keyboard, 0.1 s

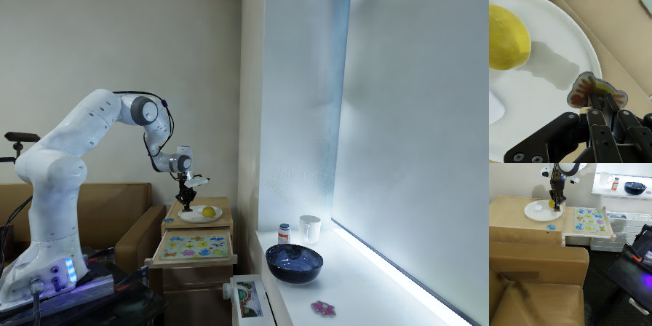R -324 423 1313, 0 100 5, -63 4 -78, 11. Camera 506, 0 13 99, 100 0 0

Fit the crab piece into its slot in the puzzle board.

> r1 s28 e2 x11
